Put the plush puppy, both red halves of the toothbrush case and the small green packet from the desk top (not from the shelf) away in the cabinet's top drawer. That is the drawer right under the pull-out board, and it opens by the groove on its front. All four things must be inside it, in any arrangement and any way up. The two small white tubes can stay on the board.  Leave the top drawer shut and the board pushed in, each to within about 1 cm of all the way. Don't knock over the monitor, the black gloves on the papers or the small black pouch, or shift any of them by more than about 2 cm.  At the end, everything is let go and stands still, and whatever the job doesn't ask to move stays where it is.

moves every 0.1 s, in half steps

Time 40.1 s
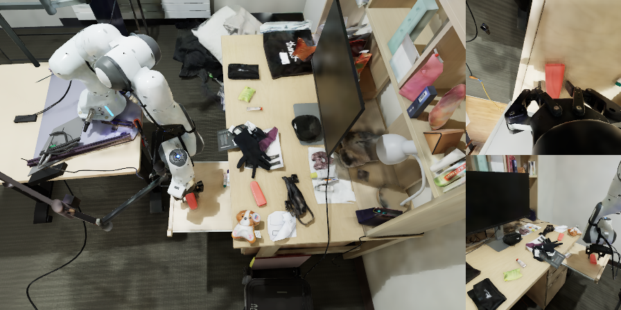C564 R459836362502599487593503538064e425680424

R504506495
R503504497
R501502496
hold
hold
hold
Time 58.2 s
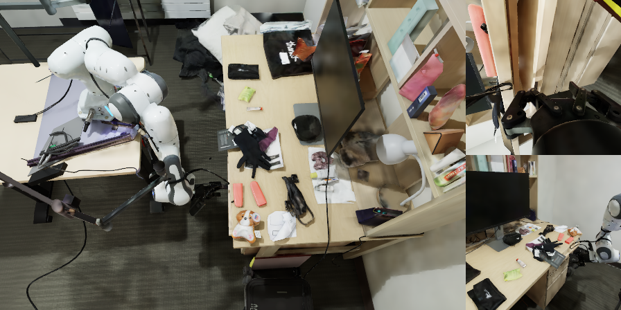C564 R501849377588544519458589483080e425713413

R588524499515510478506
R577524499513510482500
R575522499513508482500
R567524498513508483500
R559524497514506486500
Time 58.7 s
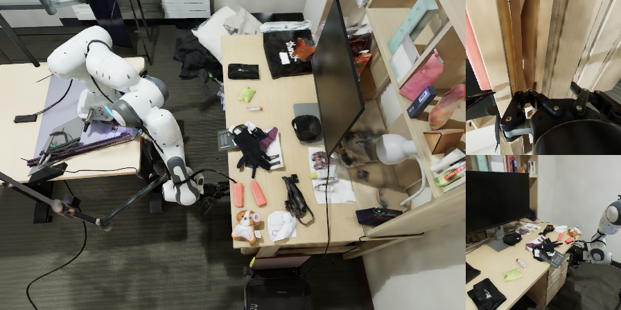C564 R514850378592535517466594489085e425720414

R551524496513506488500
R543524495511506489500
R536524494510506491500
R526524493509504493500
R524524494508504495500
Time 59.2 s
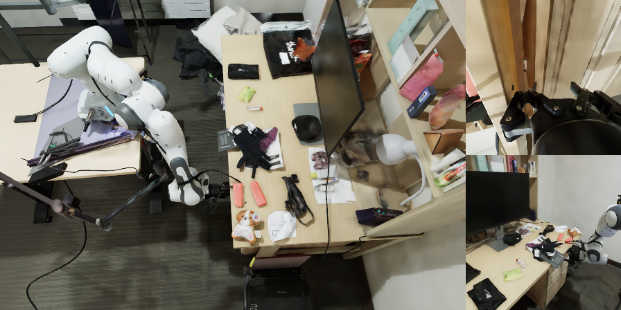C564 R520850379594530516471595492085e425725415

R522524493508504495500
R521524495508504495500e484550496
R519524494508504497500
R519524494508504497500
R513524494505502498500
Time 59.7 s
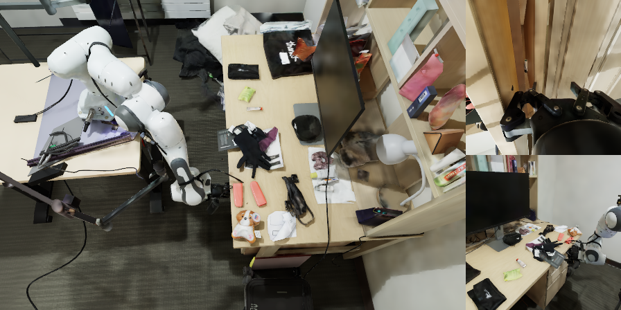C564 R523850379595528515472596493086e424727414

R508524495
R510524495
R510524497
R510522497
R510522497
R510522497
R510522497
R489524489
R470526482
R453538482505500504500
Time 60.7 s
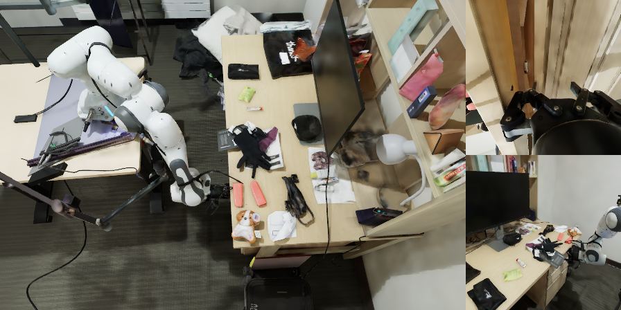C564 R522850377595528514472596494085e424728414

R443548487504500506500
R448548497504498506500
R456552505502496511481
R462550509500494517481
R470544510500494517484
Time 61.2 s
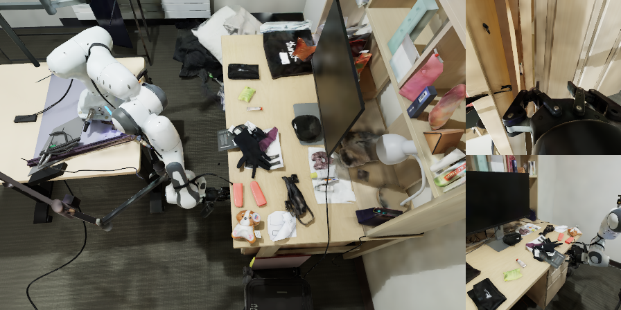C564 R516855374594533512467594494069e422729413

R483540511500494522475
R493534512500494523482
R498526512501494520485
R504518512504494519488
R505516508504494517494
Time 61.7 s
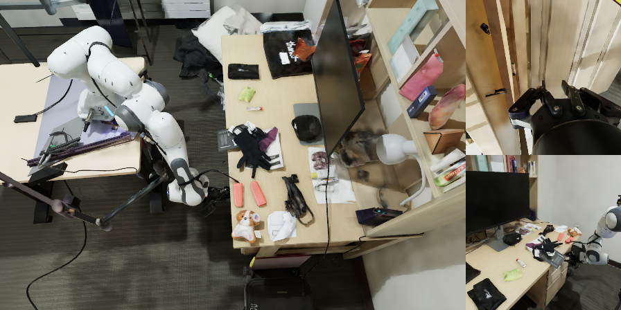C564 R516858375590542512459591492044e425727415

R506516507504496517500
R507516505503496514500
R502518505504496512500e502510505
R498520506505496508500
R494520504504498506500
